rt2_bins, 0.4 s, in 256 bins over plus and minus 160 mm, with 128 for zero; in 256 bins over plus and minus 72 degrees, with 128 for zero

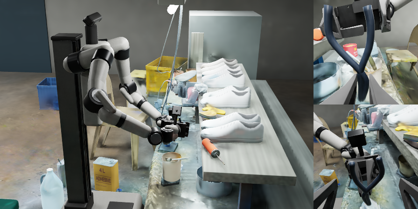R 412 -147 243, -1 99 -13, 100 -1 -9, 83. L 401 -101 175, 3 -99 12, -100 -4 -9, 16. Camera 498 -1749 928, -10 93 -34, 99 11 0

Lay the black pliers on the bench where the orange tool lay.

0 128 151 124 128 128 128 130 128 128 128 128 128 128 255
